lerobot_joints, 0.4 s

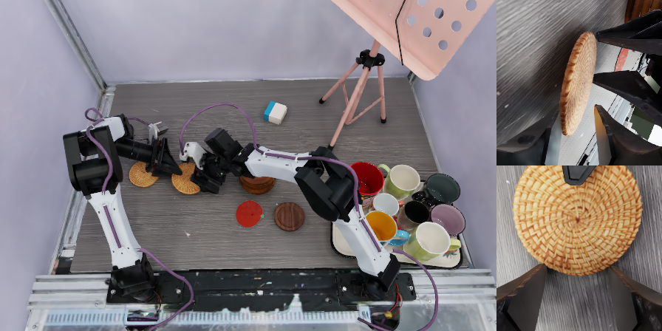R joints 50 132 95 -11 -21 -23, 320 165 19, 12 72 -68, 99 -15 2, 60. L joints 13 129 87 -68 55 28, 339 250 36, 0 -85 -53, -7 -53 85, 31. Camera -172 10 951, 50 2 -86, -1 -100 -2
{"right_j1.pos": 50.3, "right_j2.pos": 131.5, "right_j3.pos": 95.3, "right_j4.pos": -11.1, "right_j5.pos": -20.9, "right_j6.pos": -23.0, "right_grip.pos": 69, "left_j1.pos": 13.2, "left_j2.pos": 129.5, "left_j3.pos": 87.4, "left_j4.pos": -68.0, "left_j5.pos": 55.3, "left_j6.pos": 27.8, "left_grip.pos": 36}

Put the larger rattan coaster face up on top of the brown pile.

{"right_j1.pos": 50.5, "right_j2.pos": 131.8, "right_j3.pos": 95.8, "right_j4.pos": -12.4, "right_j5.pos": -20.7, "right_j6.pos": -23.3, "right_grip.pos": 69, "left_j1.pos": 12.8, "left_j2.pos": 127.1, "left_j3.pos": 86.3, "left_j4.pos": -69.1, "left_j5.pos": 57.5, "left_j6.pos": 27.4, "left_grip.pos": 35}
